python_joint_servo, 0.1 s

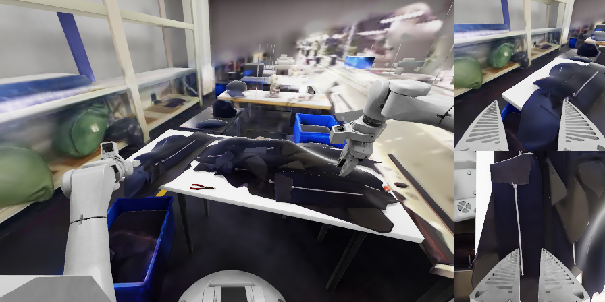R joints -18 -68 -64 -92 -11 -34 78, 362 -440 151, 28 -7 -96, 93 -21 29, 38. L joints 75 1 -18 -115 0 61 6, 421 468 137, 82 36 -45, 39 -92 -2, 119. Base. Camera -235 23 582, 87 0 -50, -1 -100 0
right.servo_j([-0.307, -1.189, -1.120, -1.602, -0.200, -0.592, 1.368])
right.gripper.move(0.038)
left.servo_j([1.313, 0.019, -0.313, -2.014, 0.000, 1.071, 0.103])
left.gripper.move(0.119)
base.move(0.000, 0.000, 0.000)

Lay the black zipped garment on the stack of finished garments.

right.gripper.move(0.039)
base.move(0.010, 0.000, 0.005)
